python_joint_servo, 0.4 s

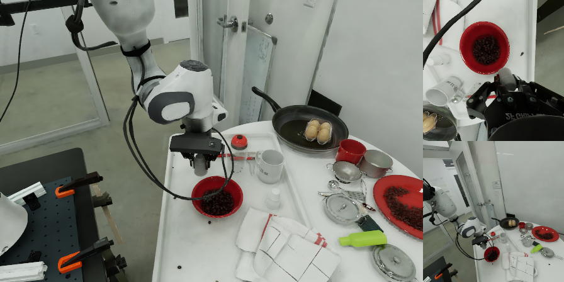R joints 14 41 -4 -128 10 170 -54, 511 75 118, 2 1 -100, -82 57 -1, 36. Camera 280 -451 710, 35 68 -65, 89 -46 0
arm.servo_j([0.241, 0.718, -0.066, -2.227, 0.181, 2.959, -0.940])
arm.gripper.move(0.036)

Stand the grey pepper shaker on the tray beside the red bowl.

arm.servo_j([0.321, 0.881, -0.077, -2.035, 0.181, 2.902, -0.849])
arm.gripper.move(0.000)
